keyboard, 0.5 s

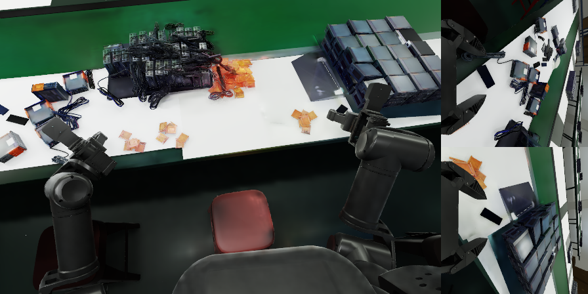R 436 698 451, 18 69 70, 97 1 -25, 94. L -448 701 319, -58 70 42, 58 0 81, 94. Camera 734, 0 91 42, 100 0 0

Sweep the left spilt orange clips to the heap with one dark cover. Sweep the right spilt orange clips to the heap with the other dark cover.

R> a2 r1 w2 e3 x7 L> a3 f1 q3
